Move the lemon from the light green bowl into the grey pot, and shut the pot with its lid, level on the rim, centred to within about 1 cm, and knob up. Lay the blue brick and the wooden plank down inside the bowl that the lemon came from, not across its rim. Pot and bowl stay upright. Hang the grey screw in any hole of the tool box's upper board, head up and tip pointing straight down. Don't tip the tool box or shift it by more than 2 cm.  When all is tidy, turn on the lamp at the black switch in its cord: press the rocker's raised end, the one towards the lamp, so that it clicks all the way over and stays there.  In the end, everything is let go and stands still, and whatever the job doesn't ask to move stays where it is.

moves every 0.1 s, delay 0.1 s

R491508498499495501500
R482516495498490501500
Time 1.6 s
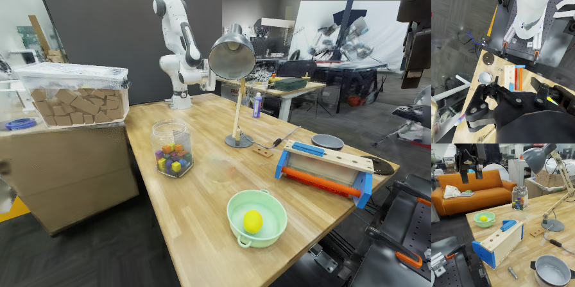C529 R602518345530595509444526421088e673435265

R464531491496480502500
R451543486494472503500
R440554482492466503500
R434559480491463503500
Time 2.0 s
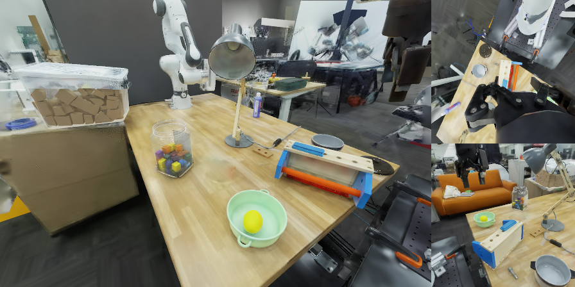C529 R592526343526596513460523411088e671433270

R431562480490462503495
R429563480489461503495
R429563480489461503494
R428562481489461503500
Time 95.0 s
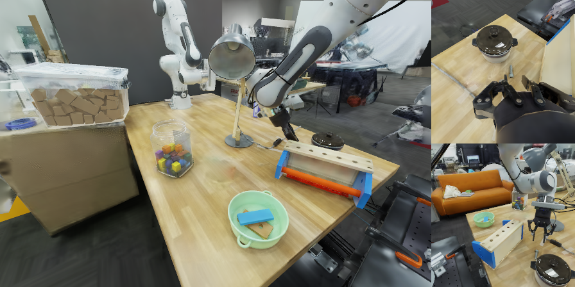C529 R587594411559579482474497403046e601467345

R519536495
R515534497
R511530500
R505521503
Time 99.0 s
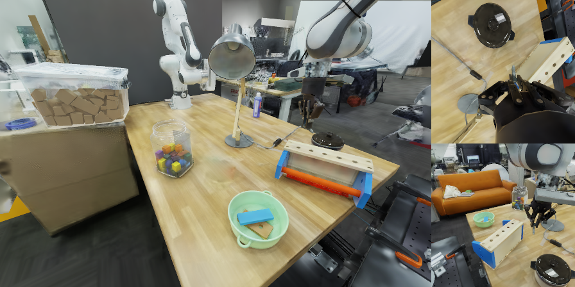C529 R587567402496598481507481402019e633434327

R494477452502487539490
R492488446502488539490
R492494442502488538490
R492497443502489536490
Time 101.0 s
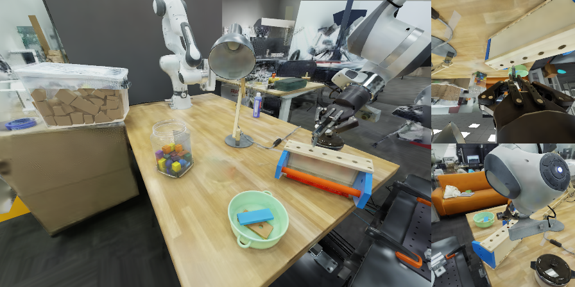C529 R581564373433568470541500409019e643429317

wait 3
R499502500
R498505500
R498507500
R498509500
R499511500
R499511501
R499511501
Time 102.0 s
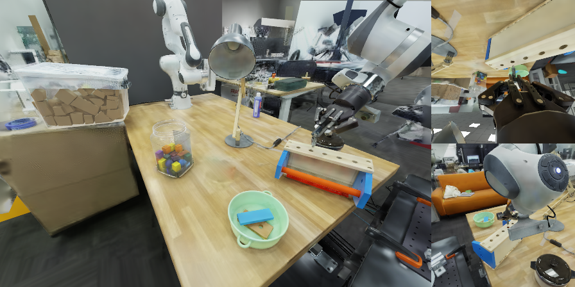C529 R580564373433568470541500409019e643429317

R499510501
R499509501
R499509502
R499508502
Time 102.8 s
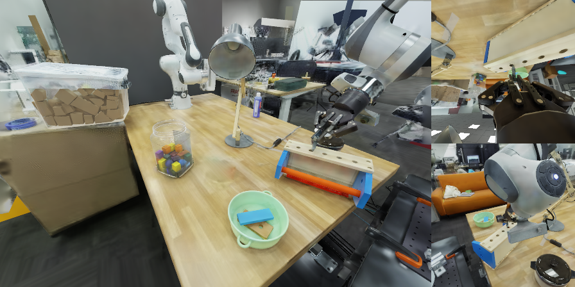C529 R581567372433568470541500409019e642430319

R498501504
R498502504
R498503504
R498504503
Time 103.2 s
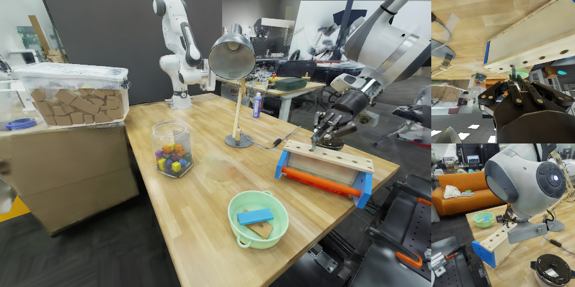C529 R580568372433568470541500409019e642430319

R499507502
R499509502
R500510502
R500511502
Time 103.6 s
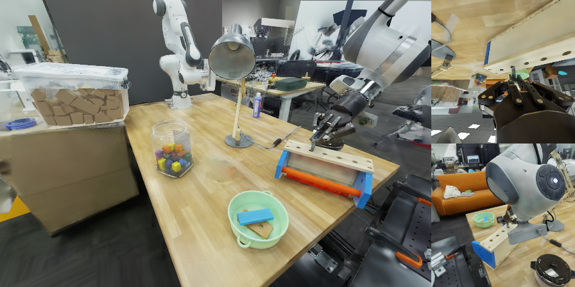C529 R580569373433568470541500409019e641430321

R500510501
R500510501
R500510502
R500510502
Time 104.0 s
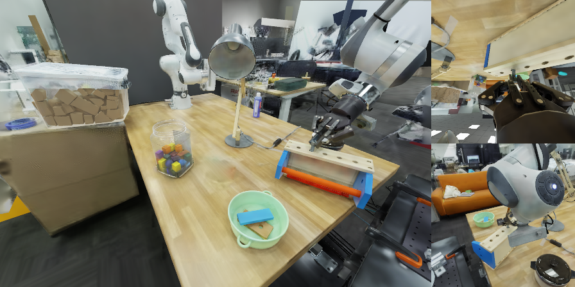C529 R580572373433568470541500409019e640431323

R500510502
R500507502
R500504502
R500502502
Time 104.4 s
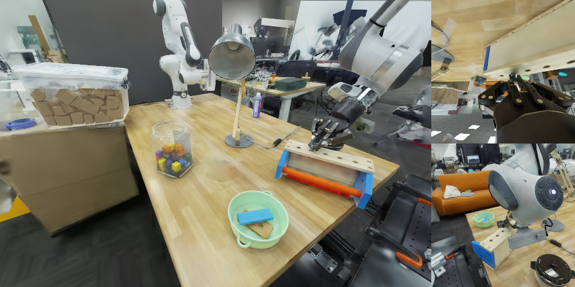C529 R580574373433568470541500409019e639432325

hold
hold
hold
hold
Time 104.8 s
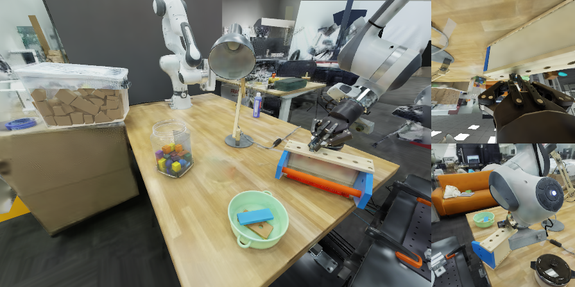C529 R580575373434568470541500409019e639432326

hold
hold
hold
R500500500500500500537
R500500500500500500537
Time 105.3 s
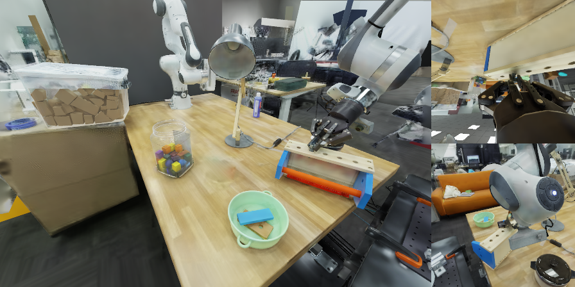C529 R580575373434568470541500409019e639433326

R501500500500500500537
R501500500500500500528
R501500500500500500518
R500500499500500500508
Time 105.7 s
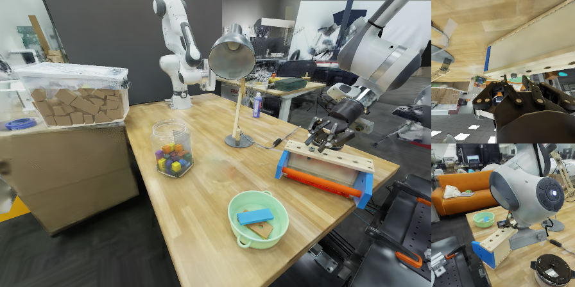C529 R580575373433568470541500409052e639433326

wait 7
R504491503
R507482506500501498500
R506479519500506493492
R504478530499510487492
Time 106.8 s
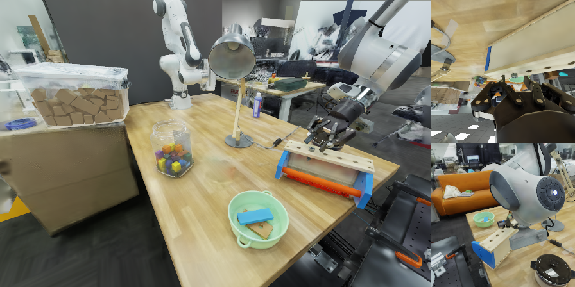C529 R580574374433569471540500408055e639432325

R498482545498517480483
R493487554497521474490
R488491560496524471480
R484495562496525470489
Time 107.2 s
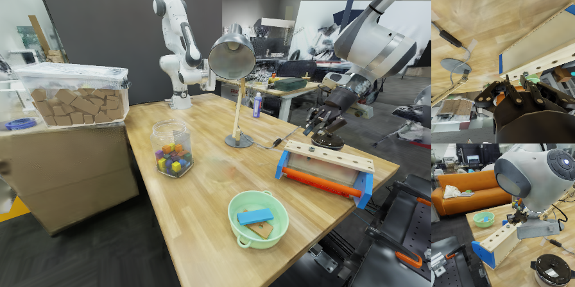C529 R581570388444580480524493403036e639431323

R484499565496527470480
R485505568496528469490
R487513568496528469483
R489520568496529469493
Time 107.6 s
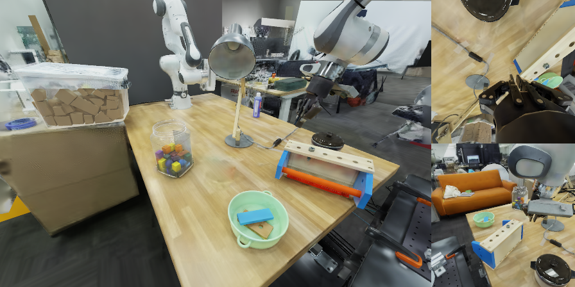C529 R577568405466593489496487401014e634434327

R490531565497529469490
R492539561496529468500
R494548557496529467494
R495553555496529466500
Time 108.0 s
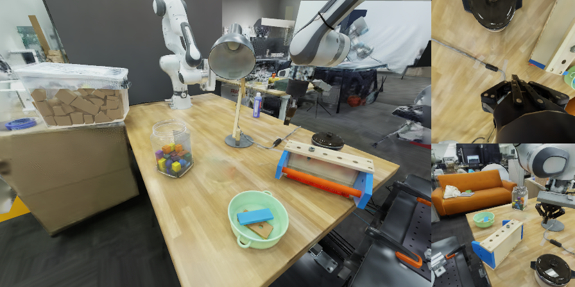C529 R574575421491599492466489407004e623444338

R497556552497527467500
R498556550498525467500
R502550539500518475500
R505544528501511481500
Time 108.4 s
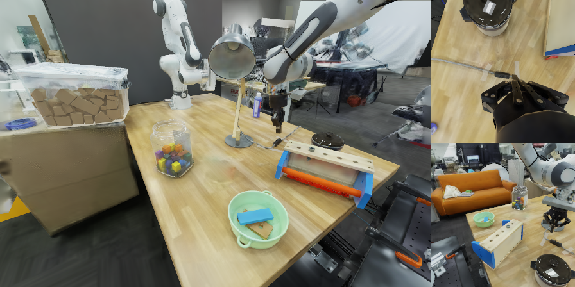C529 R572591432515598485442497419001e609463349

R506526518502506487498
R507509512502504490498
R506495510502503492498
R506489508502502493498
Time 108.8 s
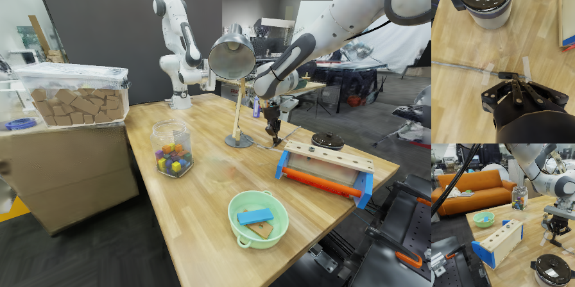C529 R572602436522596484437501422001e604477355

R507489507502502493498
R507491505502502494498
R505494503501501495498
R503497501501501496498
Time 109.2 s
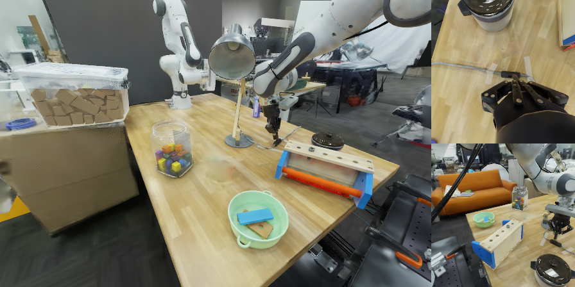C529 R573600437525596484436504423001e603477355

hold
hold
hold
hold
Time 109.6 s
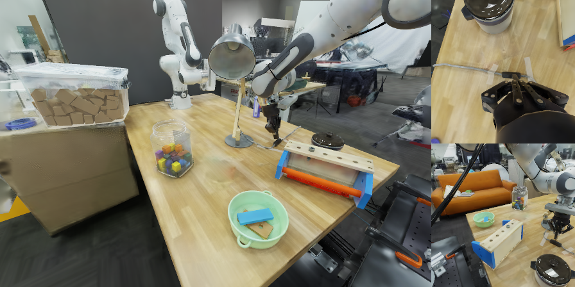C529 R573600437528595485436507424001e602478354

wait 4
R500503499
R500506499499501501498
R501508498
R501509498
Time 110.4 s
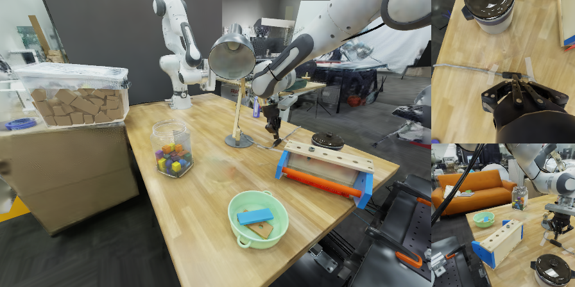C529 R574600438528595485436507424001e602478354

R500510498
R500510499
R499510499
R500511499
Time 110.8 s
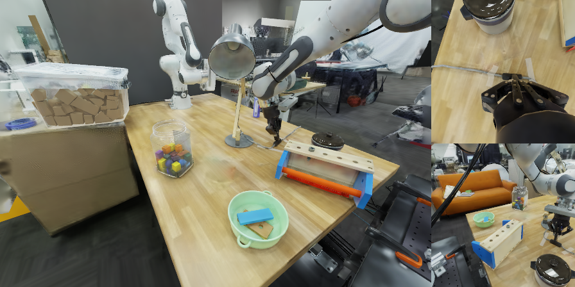C529 R574601437529594484436507424001e602479355

R500513498
R500514498
R500513498
R500512499
R500512499
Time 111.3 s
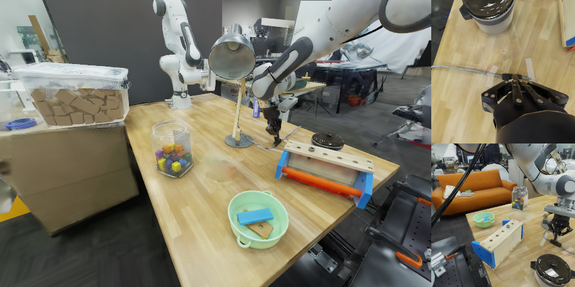C529 R574602437529594484436507424001e602479355

R500512499
R500512499
R500512499
R500512499
R500512499
R500512499
R500512499
R498504501
R496495503
R493480505501501502514
R490464508501501502508
R491449506500501502540
R494438502499501501540
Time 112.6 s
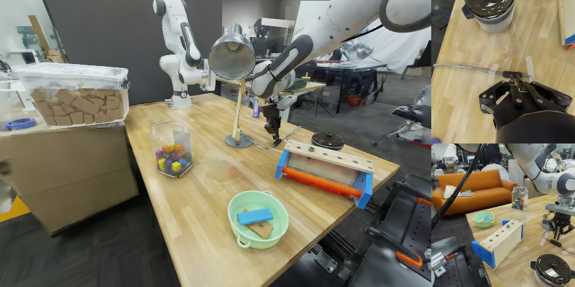C529 R573599439528595485435507424013e603478354

R498442499499501501540
R501449498499500500540
R503467496499500500540
R503481495499500500540
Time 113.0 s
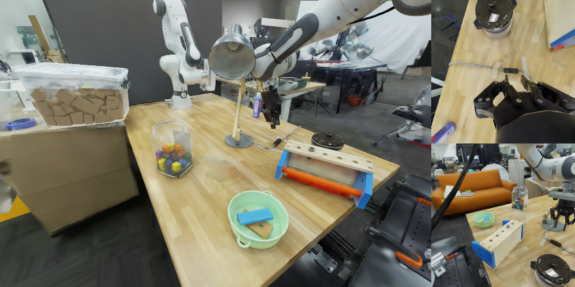C529 R571584440527595485435506424046e604472353

R503491495499500500537
R504495495499500500527
R504495495499500500517
R503495495499500500507
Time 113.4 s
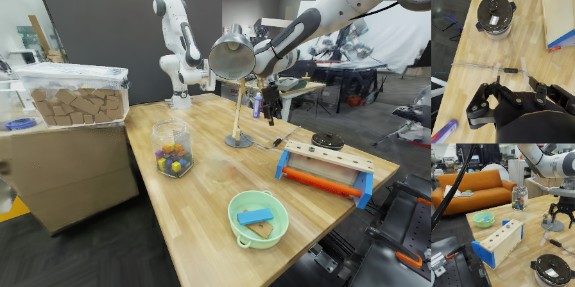C529 R571582440527595485435506425084e605471352

R503495495
R502495495
R501495495
R500496496
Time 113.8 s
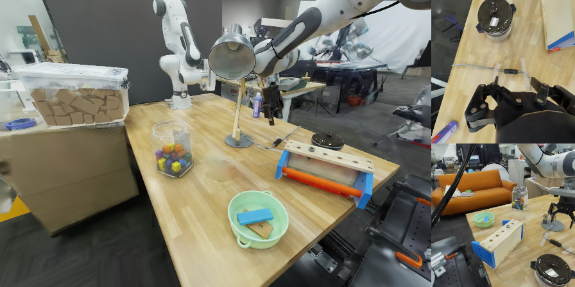C529 R572581440527595484434506425088e605470352

R499498497
R499500498
hold
R499502501
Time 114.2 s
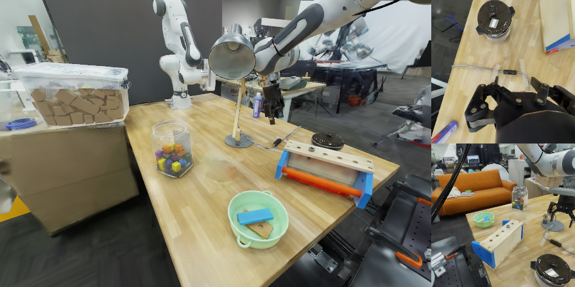C529 R572580439527595484434506425088e606469352

R499502502
R499501502
R499501503
R500501503
R500501503
R499501503
R499501502
R499501502
R499501502
R499501502
R499501502
R499501502
R499501502
R499501502
R499501502
R499501502
R499501502
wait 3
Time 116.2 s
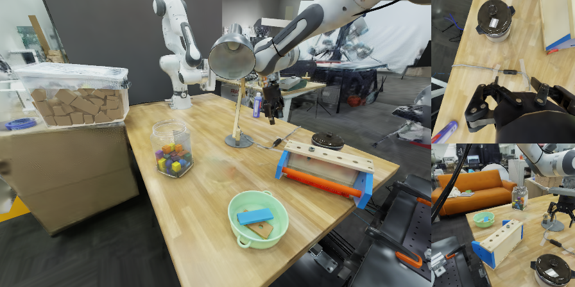C529 R572580439527595484435506425088e606469352

hold
hold
hold
hold
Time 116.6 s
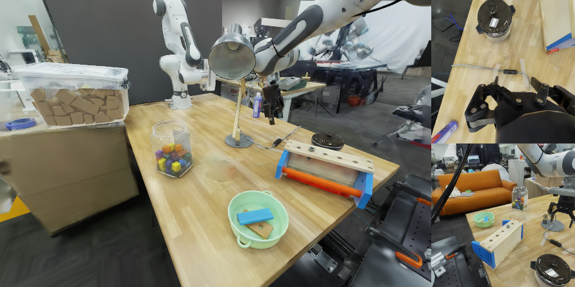C529 R572580439527595484435506425088e606469352

done
